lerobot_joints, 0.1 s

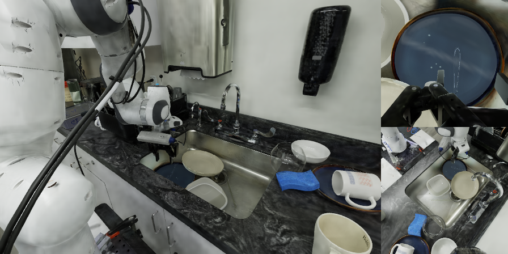R joints 13 16 11 -137 -5 151 4, 446 206 -17, -3 0 -100, -38 92 1, 67. Camera 4 -368 498, 66 60 -44, 66 -75 -5
{"j1.pos": 13.0, "j2.pos": 15.8, "j3.pos": 10.8, "j4.pos": -137.3, "j5.pos": -5.0, "j6.pos": 151.2, "j7.pos": 3.8, "grip.pos": 75}

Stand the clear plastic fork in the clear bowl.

{"j1.pos": 14.8, "j2.pos": 25.9, "j3.pos": 7.7, "j4.pos": -134.3, "j5.pos": -9.9, "j6.pos": 159.0, "j7.pos": 6.0, "grip.pos": 35}
